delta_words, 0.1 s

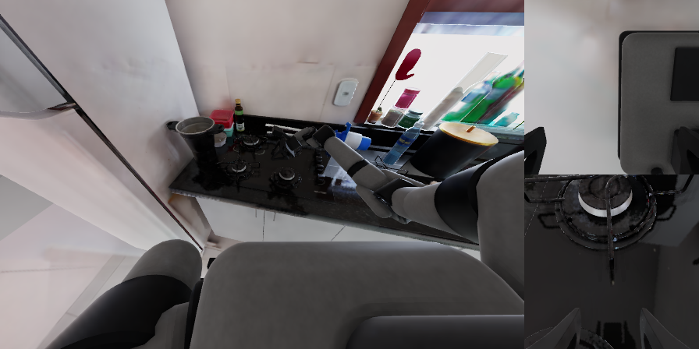R 60 428 541, -74 67 2, 3 0 100, 39. L -205 850 102, -1 98 18, 100 1 1, 89. Base. Camera 527, 1 72 70, 100 -2 0

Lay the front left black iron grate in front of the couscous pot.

R right 0 open 2 L right 0 close 1 B502510507
